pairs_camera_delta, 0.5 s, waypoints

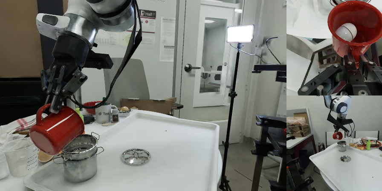R -205 26 387, -20 95 -25, 92 9 -39, 13. Camera 323, 1 -98 -20

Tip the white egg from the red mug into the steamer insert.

position x=+9 y=+9 z=+19 rotation rx=-8.6 ry=-0.8 rz=+3.4 grip=-13
